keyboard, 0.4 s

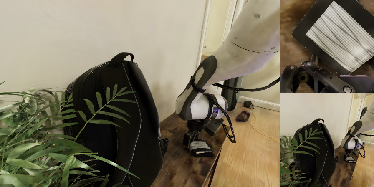R 266 501 553, 1 100 0, -70 0 -71, 88. Camera 502, 1 37 93, 100 -2 0

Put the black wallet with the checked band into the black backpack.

> d21 r1 s22
